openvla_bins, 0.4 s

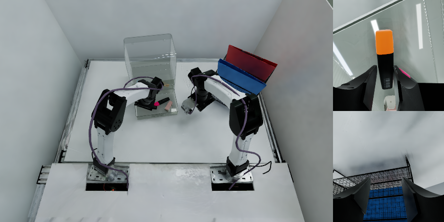R 212 -61 1004, 10 38 92, -62 -70 36, 50. L -104 -30 1071, -30 20 93, 23 -93 27, 24. Camera 965, 0 -48 -88

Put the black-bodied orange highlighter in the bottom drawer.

128 128 128 128 128 128 142 128 127 128 127 127 128 34
